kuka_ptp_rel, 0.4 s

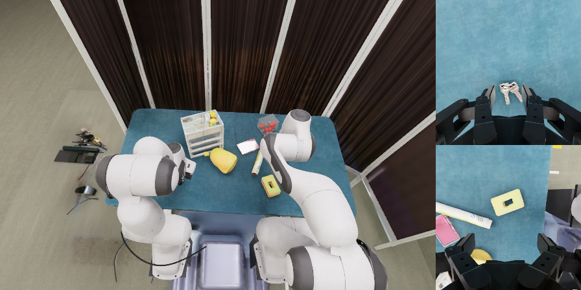R joints -1 -41 1 -155 1 113 45, 327 -247 301, 0 0 -100, -100 1 0, 85. L joints -4 -3 1 -168 0 166 55, 330 229 55, 0 0 -100, -97 23 0, 38. Camera -197 24 1241, 54 1 -84, 3 -100 1

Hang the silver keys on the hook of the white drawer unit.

L: PTP_REL {A1 -0.04, A2 3.25, A3 -0.03, A4 0.29, A5 -0.08, A6 2.96, A7 0.58}
L: GRIP(37.7)
